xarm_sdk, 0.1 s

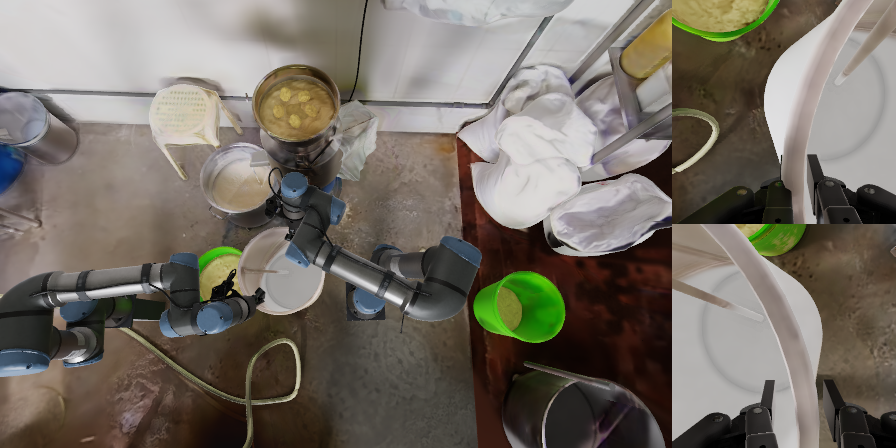R 215 -265 576, -23 8 -97, 90 -35 -25, 35. L -15 -140 575, 19 -17 -97, 73 -63 25, 13. Camera -100 -391 1772, 28 -1 -96, -3 -100 1
right.set_servo_cartesian([215.4, -264.9, 575.7, -165.7, 0.3, 68.8])
right.set_gripper_position(336)
left.set_servo_cartesian([-15.3, -140.0, 574.9, 165.5, 0.2, 49.0])
left.set_gripper_position(124)

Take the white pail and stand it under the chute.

right.set_servo_cartesian([215.2, -264.9, 574.1, -165.7, 0.3, 68.7])
right.set_gripper_position(0)
left.set_servo_cartesian([-15.3, -140.0, 574.7, 165.5, 0.2, 49.1])
left.set_gripper_position(4)
